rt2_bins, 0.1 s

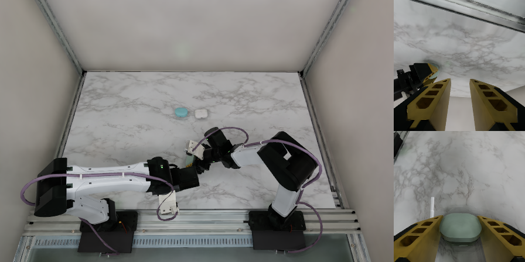R 237 17 27, 12 75 -65, 99 -16 0, 59. L 113 96 112, 33 6 -94, -21 98 -1, 31. Camera -164 1 956, 50 -1 -86, -1 -100 1

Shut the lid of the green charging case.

0 128 128 128 133 127 128 107 128 128 128 128 128 128 171
